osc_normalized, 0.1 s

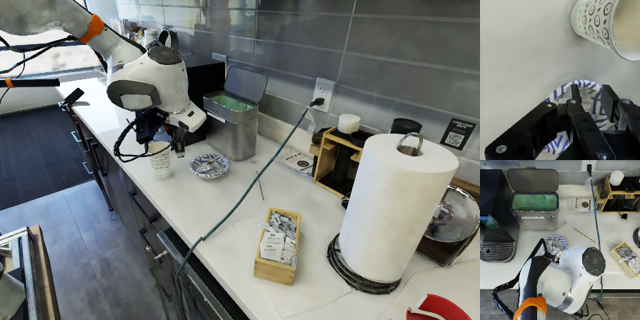R 535 103 128, 17 36 -92, 34 85 39, 28. Camera 260 -571 539, 52 67 -53, 80 -61 1

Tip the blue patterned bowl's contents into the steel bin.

[0.022, -0.063, -0.034, 0.083, -0.014, -0.067, 0.36]
